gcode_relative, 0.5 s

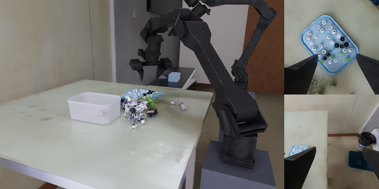R 355 -314 282, 76 -2 -65, -2 -100 0, 86. L 388 -75 88, 23 -23 -95, -71 -70 0, 71. Camera 27 793 280, 40 -87 -28, -91 -42 0

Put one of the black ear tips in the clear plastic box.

T2 G91 G1 X4.4 Y14.5 Z-15.8 A2.2 B1.5 C-11.5 S18.6
